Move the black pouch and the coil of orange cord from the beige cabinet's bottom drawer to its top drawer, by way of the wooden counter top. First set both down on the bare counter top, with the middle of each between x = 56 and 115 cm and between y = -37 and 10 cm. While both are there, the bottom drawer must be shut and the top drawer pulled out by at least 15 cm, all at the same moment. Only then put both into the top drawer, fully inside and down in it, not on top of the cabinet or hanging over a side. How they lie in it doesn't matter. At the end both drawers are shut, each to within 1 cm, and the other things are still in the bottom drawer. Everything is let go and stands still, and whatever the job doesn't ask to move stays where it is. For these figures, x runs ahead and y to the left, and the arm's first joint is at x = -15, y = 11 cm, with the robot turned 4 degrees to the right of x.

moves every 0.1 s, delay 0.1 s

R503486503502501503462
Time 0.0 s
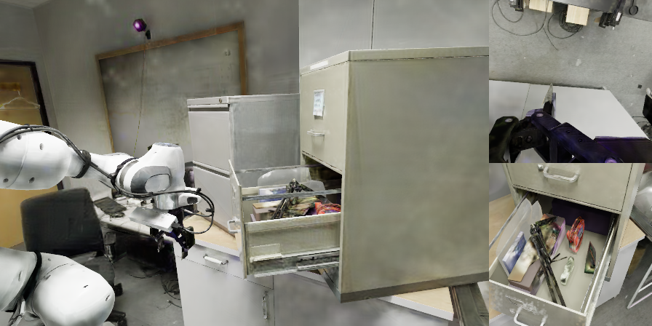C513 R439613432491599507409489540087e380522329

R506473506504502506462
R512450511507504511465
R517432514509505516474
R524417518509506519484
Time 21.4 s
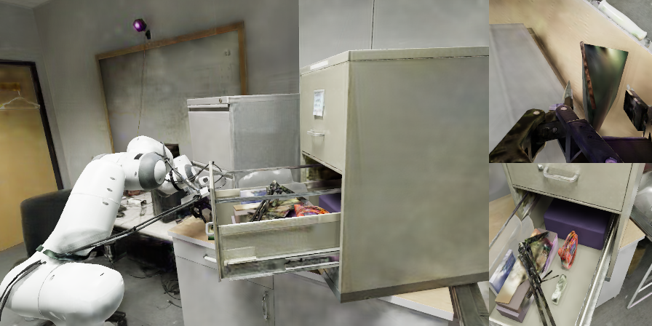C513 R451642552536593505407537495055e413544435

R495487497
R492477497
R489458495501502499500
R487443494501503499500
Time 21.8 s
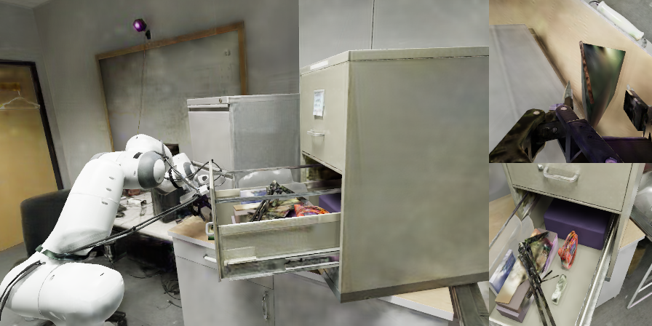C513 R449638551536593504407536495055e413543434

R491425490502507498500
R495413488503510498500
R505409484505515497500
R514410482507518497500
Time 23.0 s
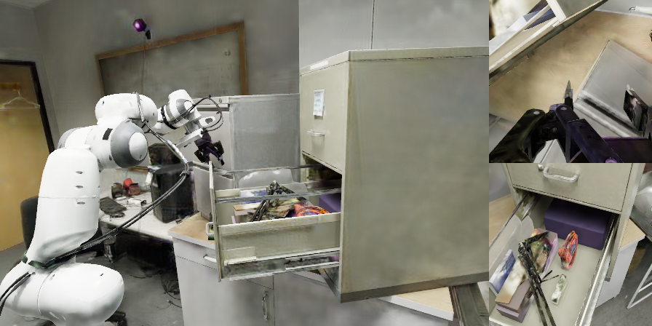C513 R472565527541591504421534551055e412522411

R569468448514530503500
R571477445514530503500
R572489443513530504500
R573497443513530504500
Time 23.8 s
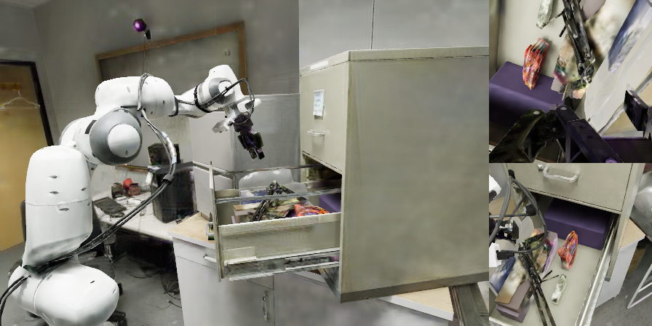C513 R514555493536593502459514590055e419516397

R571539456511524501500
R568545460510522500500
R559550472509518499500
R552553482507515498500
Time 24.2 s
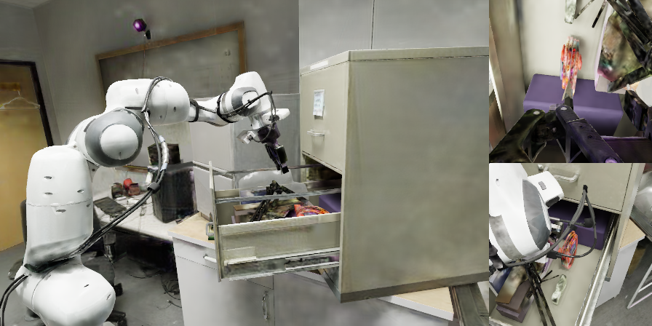C513 R534565476533594502481505598055e424516394

R540549494505510498500
R531543502504507498500
R521528506503504497500
R515515507502503496500
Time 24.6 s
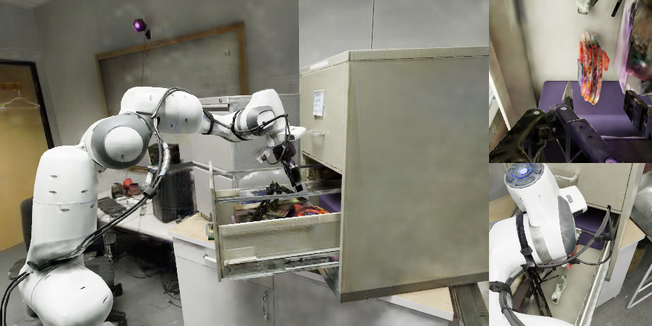C513 R544579471531595502489501599055e427518395

R512506507502503496500
R510501506502503496500
R510501506502502496500
R510501506502502496500
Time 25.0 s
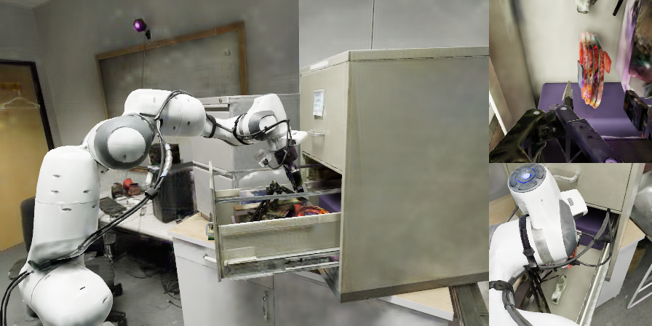C513 R545581471532595502490501600055e428519396

R508502505501502497500
R506503503
R504503502
R502501501
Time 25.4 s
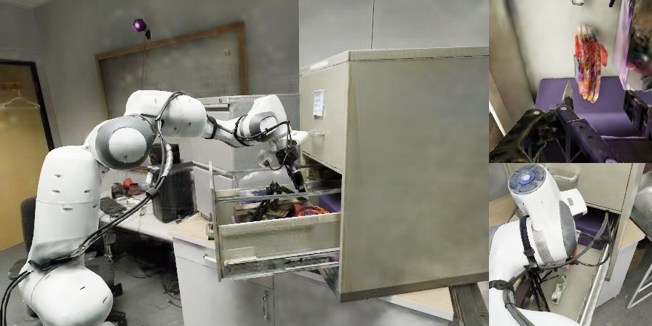C513 R547581472534594503492499600055e429519397

hold
R501498499
R501497498
R501498499
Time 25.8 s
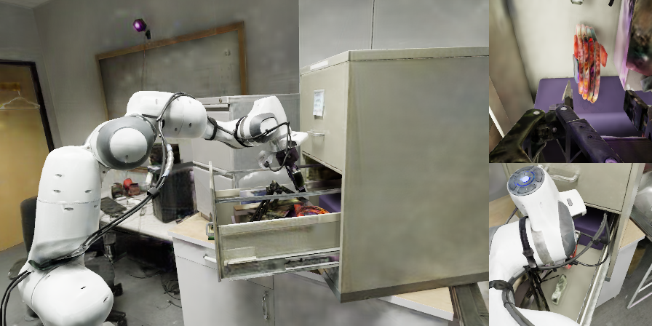C513 R547582473534594503492500600055e429519397

R500498499
R500498500
hold
hold
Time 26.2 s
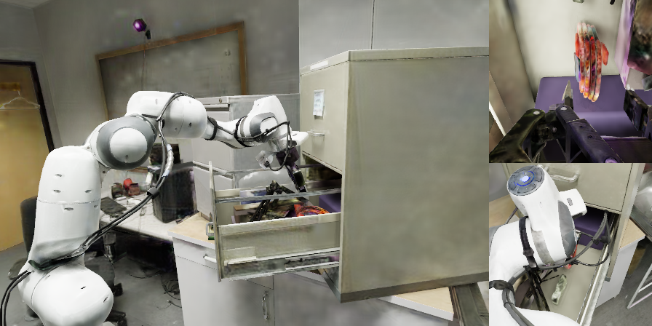C513 R547581472535594503492500600055e429519397

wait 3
R503512500
R508523500
R513537501
R518548502501499500500
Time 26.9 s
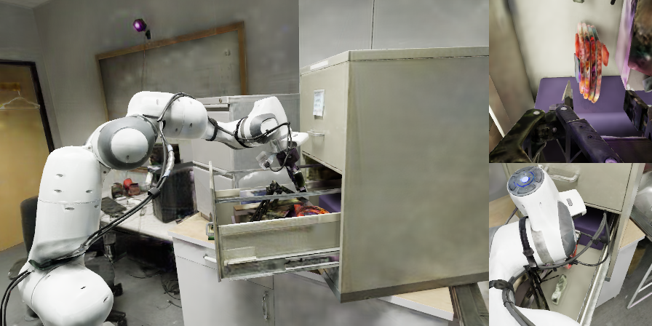C513 R548583473535594502492501600055e429520398

R520552502
R520552502
R516544503
R513536503503499501500
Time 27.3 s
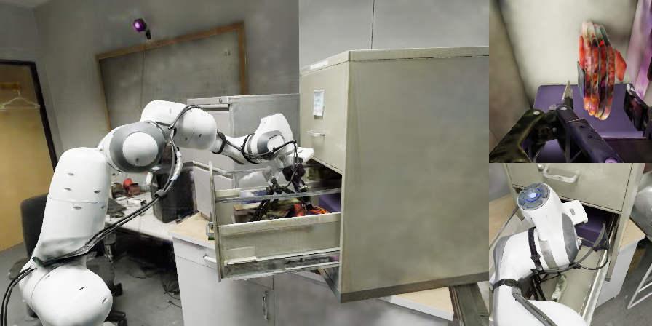C513 R553597473535594501493502600055e433523402

R508522503503499501500
R504512503503498501500
R501505502503498501500
R500502502503498501500
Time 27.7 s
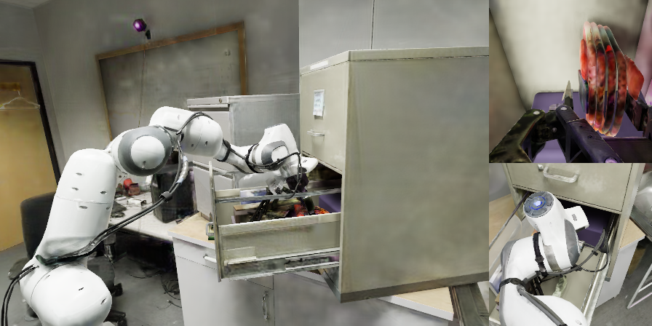C513 R556604473536593500493502600055e436526404

R500502502503498501460
R500502502503498501460
R499502501502498501460
R499503500502499501460
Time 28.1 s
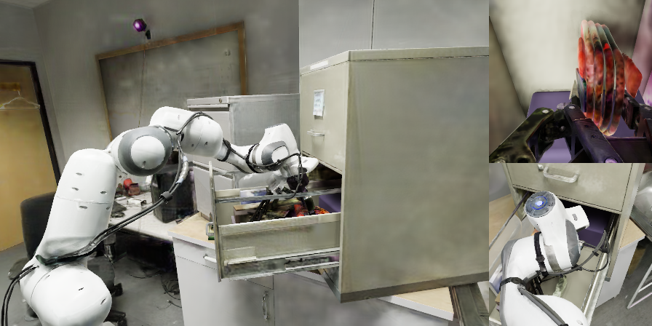C513 R556604473535593502492500600034e436526404

R498502500501499501465
R497503499501500501473
R497503500500500500474
R497503500500500500475
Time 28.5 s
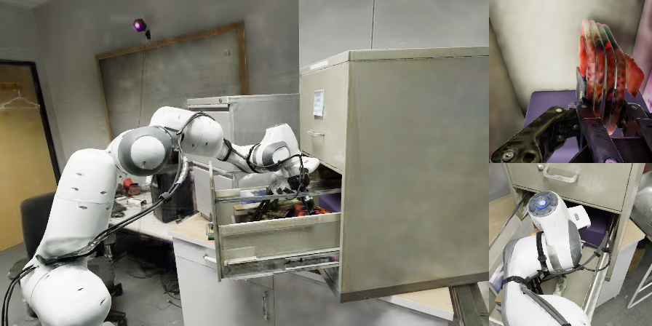C513 R557604473535594503492500600025e436525404

R497503500500500500475
R497503500
R497503500
R497503500
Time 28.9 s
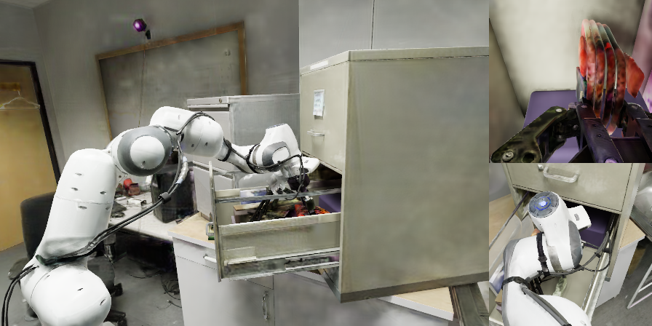C513 R557604473535593504491499600025e436525403

R497503500
R497503500
R497503500
R497503500
R497503500
R497503500
R497503500
R497503500
R497503500
R493490500
R490477499
R484459498
R479442495
R472422491499500499490
R467409489498499498490
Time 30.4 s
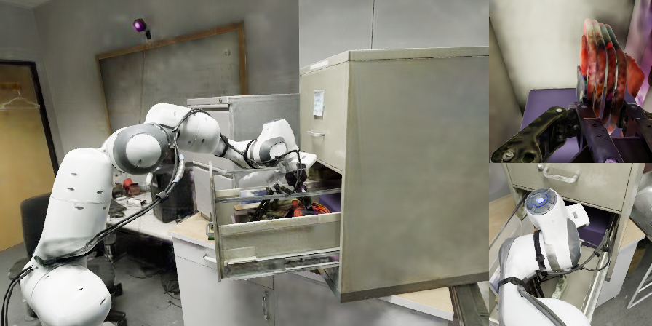C513 R553598474535594505490498599025e433523401

R461400489497499497490
R456398489497499497490
R453401492498499497490
R452406495498500496490
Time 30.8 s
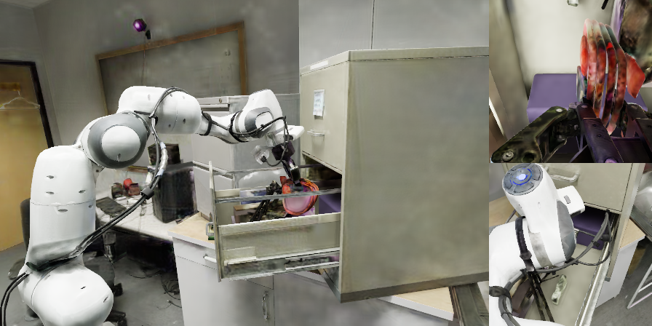C513 R542573474535593507486498599025e425517393

R452414501499500496490
R453420505499500496490
R451425513500500496490
R450428519501500496490
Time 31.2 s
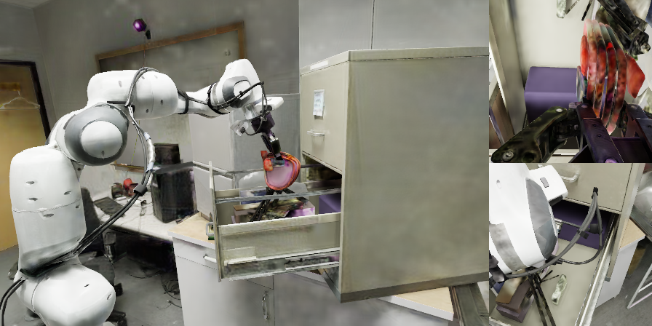C513 R526550477537592511480497598025e418513387

R445432529502500496490
R442435536503500496490
R438443543503499496490
R436450548503499496490
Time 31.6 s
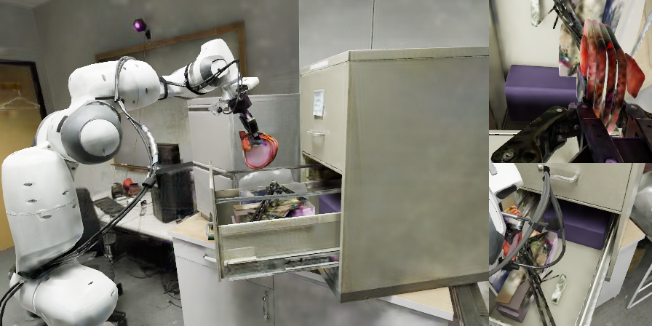C513 R507534489537591517474493596024e414512386

R436463550503498497490
R437473552502498497490
R443486548501498497490
R448495544500499498490
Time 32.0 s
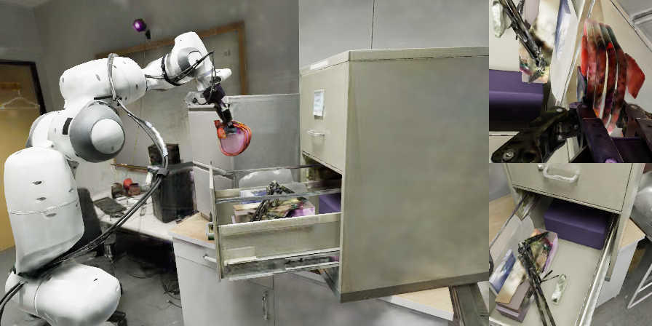C513 R484525506536590525465488593024e412512390

R456502536499499498490
R462505530498500498490
R464511527498499498490
R463515528498499498490
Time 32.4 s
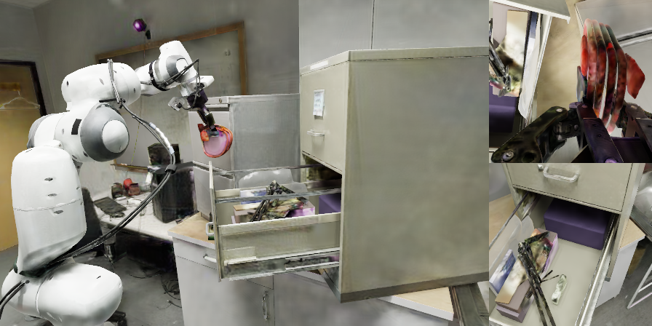C513 R466530518533591526459489590024e410514394

R460525531497497498490
R457533534497496498490
R457545538497495498490
R458553541498494498490
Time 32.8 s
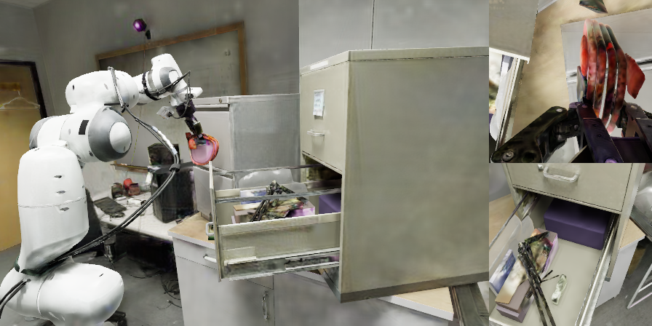C513 R450541528529592525451492587024e408515399

R464561543498494498490
R468565544498493497490
R476568545498494497490
R482570547499494496490
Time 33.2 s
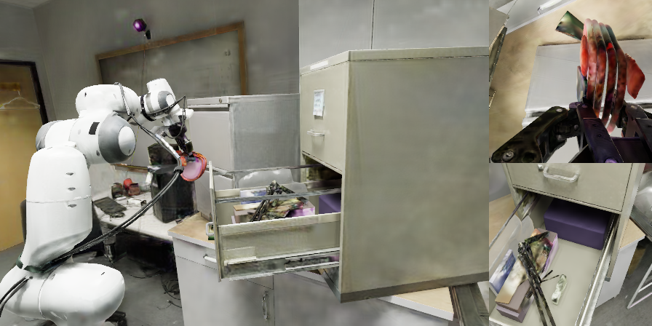C513 R435562541524594524442494581024e407518406

R489571548499494496490
R494573548500493496490
R499572546500494496490
R502570543500494495490
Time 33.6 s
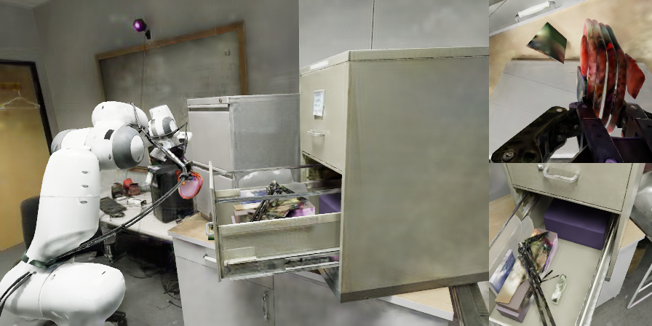C513 R428588554522595524435496576024e407525417

R505566538500495495490
R505562536501496495490
R507557532501497495490
R508554529501497495490
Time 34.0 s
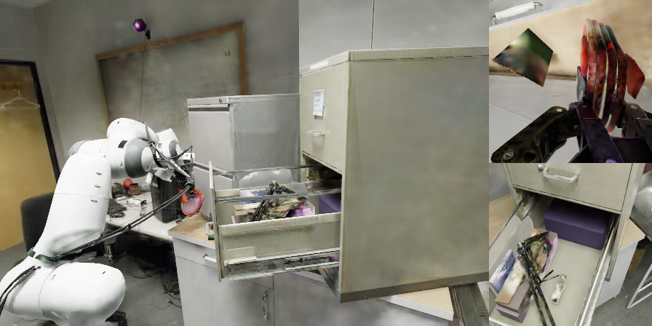C513 R426616563520595524430497572024e408535428

R509549525502498495490
R510546522502499495490
R511535518502500495490
R512527514502501494490
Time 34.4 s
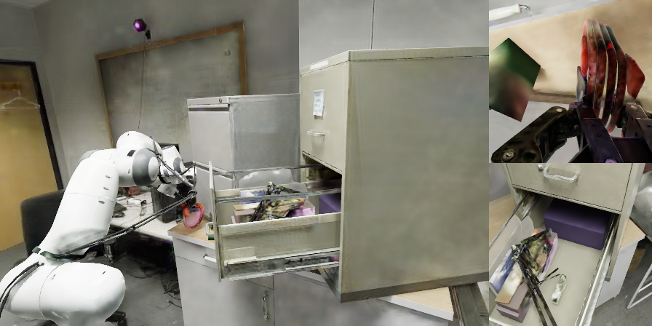C513 R425633566519595524428497570024e408542434

R512510513502501494490
R512502510501502495490
R512502508501502495490
R512502508501503495490
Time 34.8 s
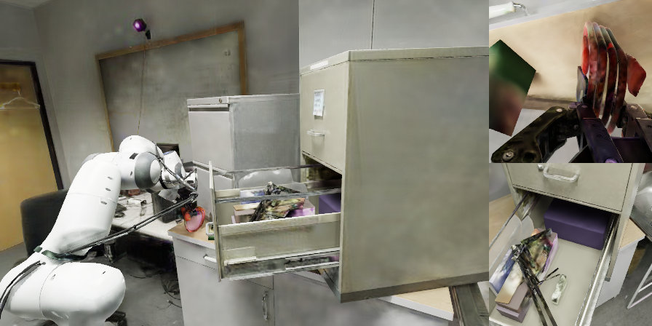C513 R425637567520595525427497569024e409544436

R512502508501502495490
R512502508501502495490
R510502507501502496490
R507502505500502497490
R504502503
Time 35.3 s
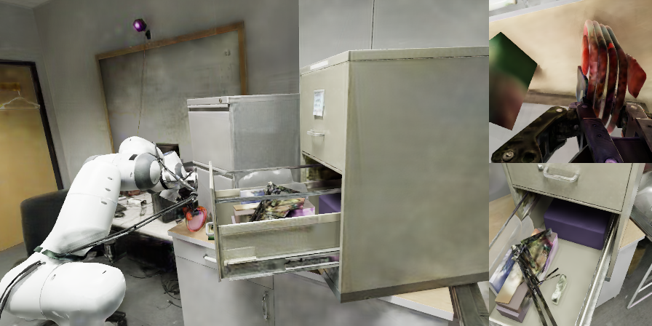C513 R428637569523594526428498569024e408545436

R502502500
R501502498
R500502497
R500502497
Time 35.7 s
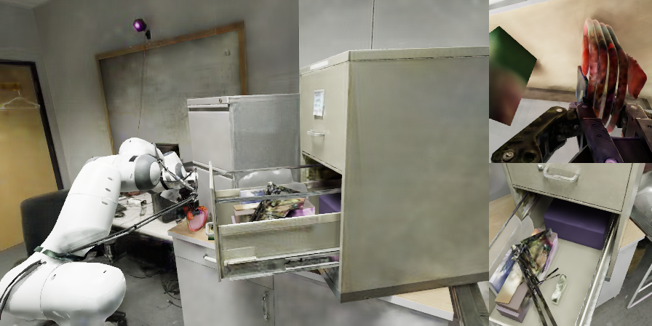C513 R428637570524593527428499570024e408546437

R500502496499501500531
R500502496499501500531
R500502496499501501531
R500501496499500501524
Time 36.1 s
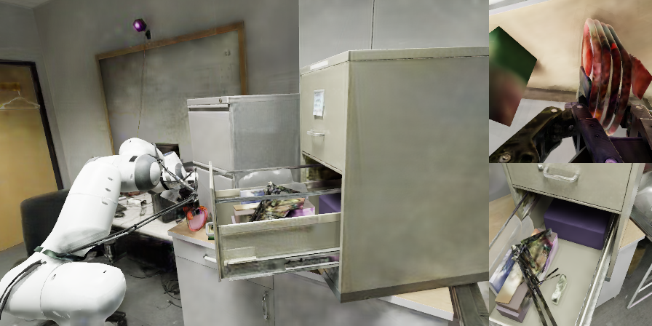C513 R429638570525593526429499570036e408547437

R499499497499500501515
R498496497499500501506
R497494498
R497494498
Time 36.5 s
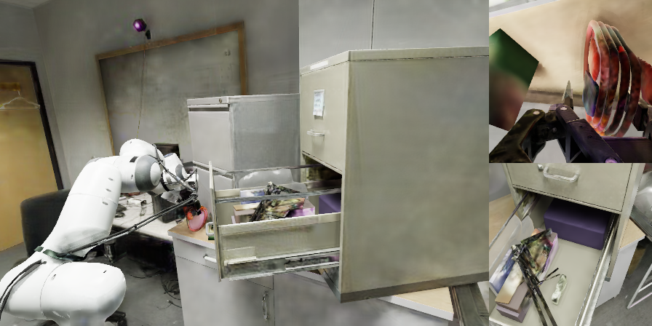C513 R429639570525593526429499571055e408547438

R497495497
R497496497
R497497497
R497498497
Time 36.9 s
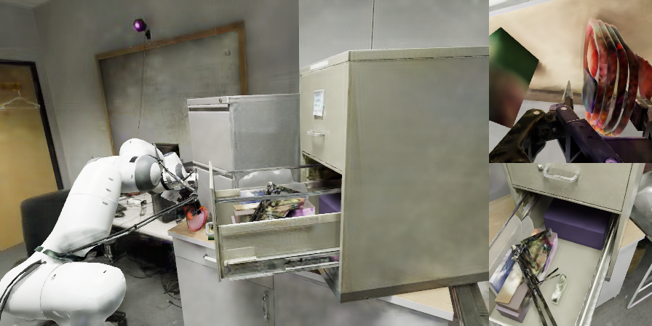C513 R429638570525593525429500571055e408547438

R498499498
R497489495
R495478492
R492465487500500499500
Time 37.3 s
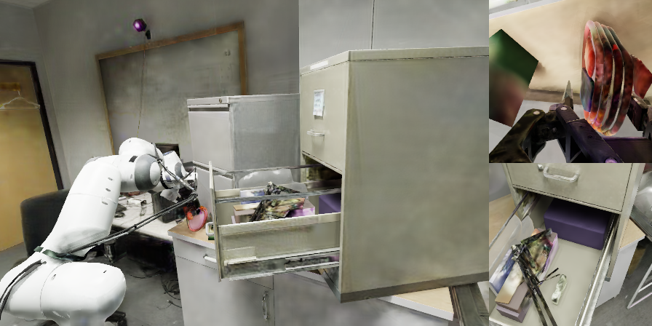C513 R428636570524594525429499571055e407546437

R490456483
R489442474500503496500
R489433467499506493500
R493426453500511489464
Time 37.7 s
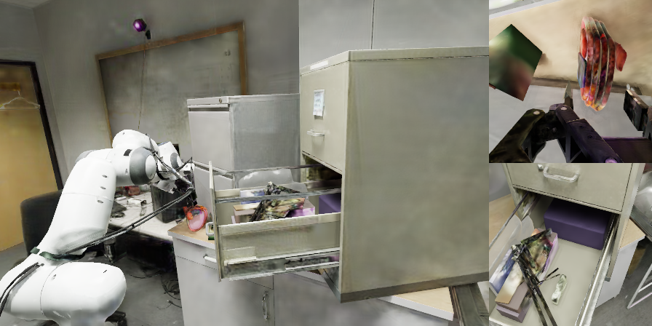C513 R425622567526593525430500572055e406539432

R499424442501515485464
R506431428503516484466
R510438418504517485476
R516447410505516487485
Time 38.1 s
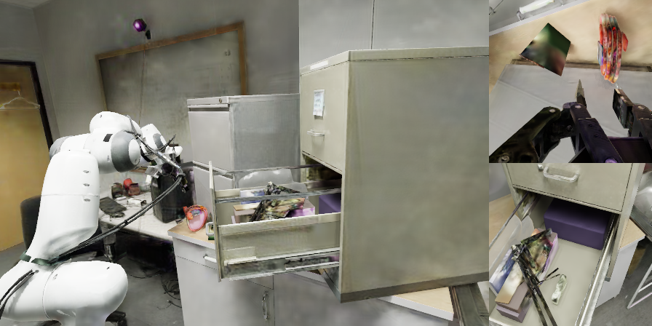C513 R423599553540589521441508580030e401527419

R519453405506515489495
R523458403507514492500
R526461402508512494500
R531464403509510498500
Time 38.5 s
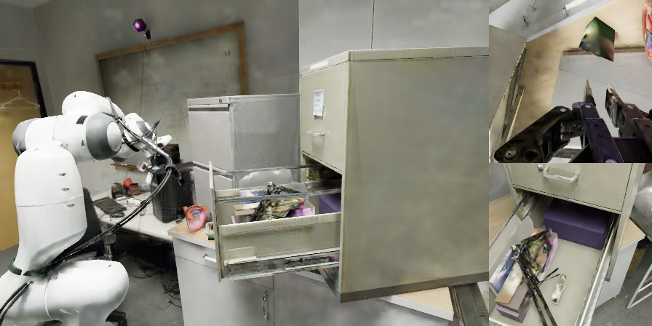C513 R427583528551584516455510589020e400514397

R535466404510508501500
R541470412510506503500
R546474420510505505500
R551482440508503505500
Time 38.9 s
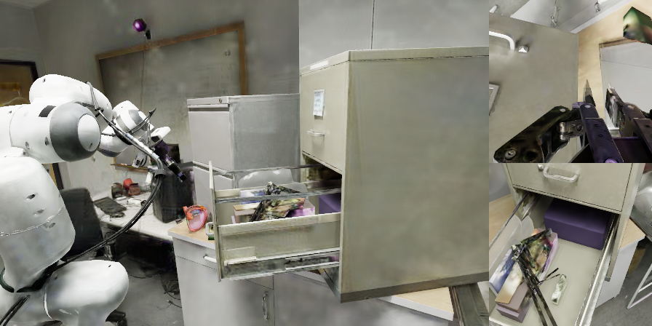C513 R439570498552584517466502594020e404509368

R553488458507500504500
R547495481506498503500
R542499497505497502500
R526501507504497501500
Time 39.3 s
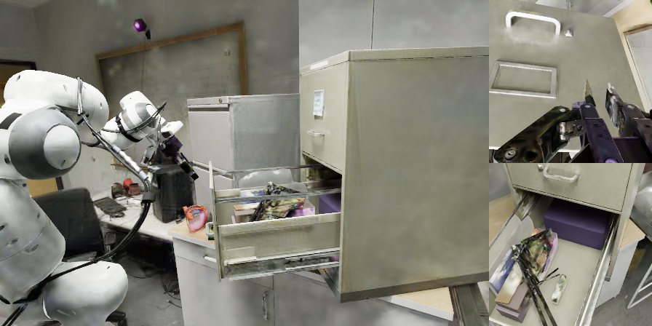C513 R453567485550585518469498595020e406511353

R514501512503497500500
R505501513503497500500
R503500514503497500500
R503500514503497500500
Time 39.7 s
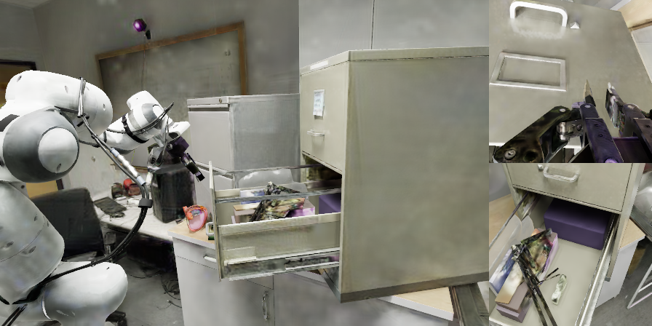C513 R457567484549585519469497595020e406511352

R503499514503497500500
R503500511502497500500
R503501508
R502500505
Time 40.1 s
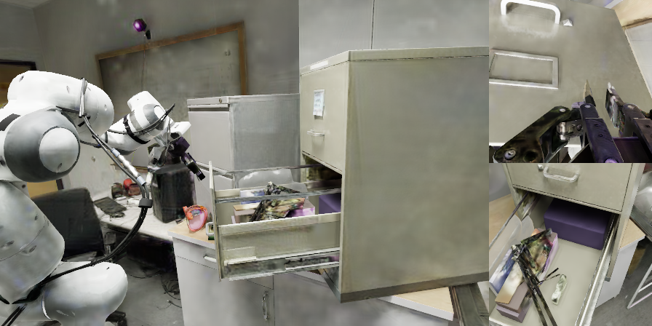C513 R458567486548585522466495594020e406511353

R501499502
hold
R500498500
R500498500
R500498500
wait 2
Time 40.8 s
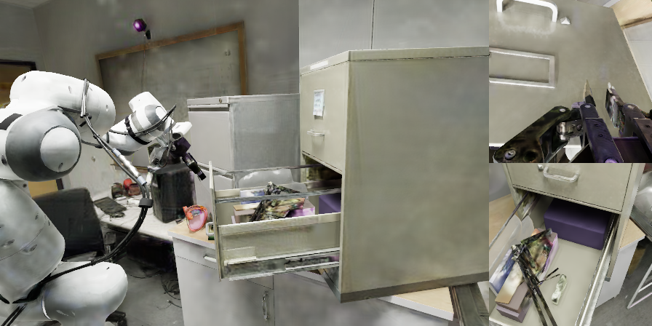C513 R458567487548585522465495594020e407511353

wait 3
R504500500
R508500501499499499500
R512500501
R514500502499499498500
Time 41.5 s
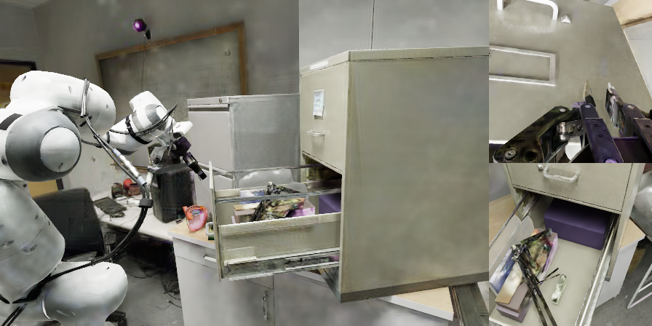C513 R459567487548585522465495594020e407511354

R515500504499499497500
R516500505500498497500
R520500506499497496500
R525500506499497495500
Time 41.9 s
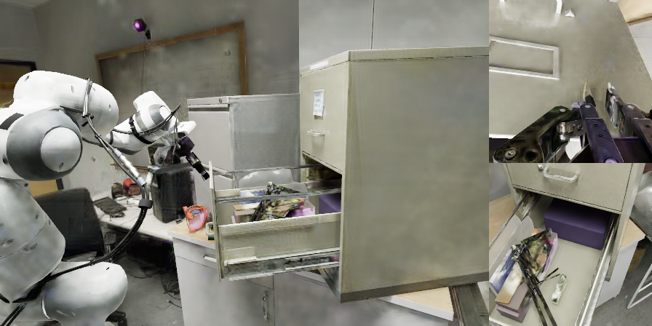C513 R462567487548585522463497593020e407510354

R541499508498496493500
R557499511498495491500
R574499513497494489500
R587498514496493487500
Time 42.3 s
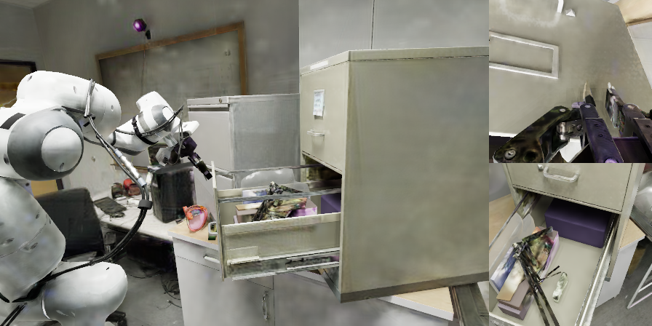C513 R465567488548585523459499591020e407510356

R595498515496493486500
R597497516495493485500
R595497516495493484500
R593496516494493484500
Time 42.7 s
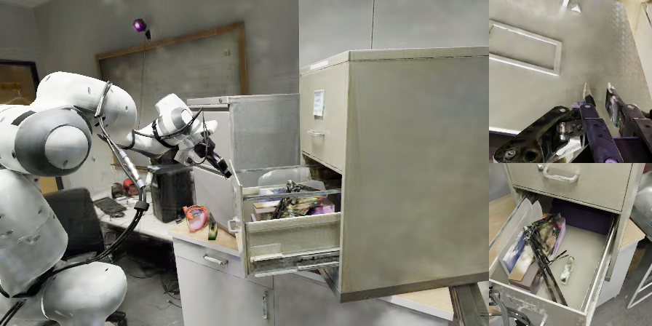C513 R484568490552582525452504587020e409510362

R590496516494493485500
R588495516494493485500
R587495516494493485500
R586494517494493485500
